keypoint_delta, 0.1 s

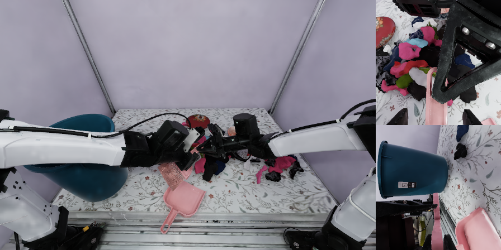R 45 420 352, -96 29 3, 29 94 17, 8. L 10 422 338, 54 65 53, 61 13 -78, 54. Camera 579, -1 64 77, 100 1 0

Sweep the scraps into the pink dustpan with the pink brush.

R501500499502507503498493500 L479481477501501496495501502
